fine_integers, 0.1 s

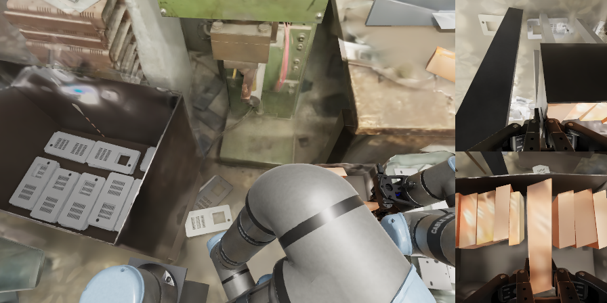R 335 -270 -29, -3 26 -96, 99 14 1, 29. L 95 -191 -98, 11 -64 -76, 99 17 0, 6. Camera 60 57 762, 45 14 -88, 18 -98 -7
33495,-26956,-2918,-19175,-22153,-2679,2853,9463,-19083,-9822,16382,19410,-6023,566

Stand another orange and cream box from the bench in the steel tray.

33967,-26965,-3777,-19679,-22718,-1901,2,9435,-19095,-9820,16384,19408,-6033,0
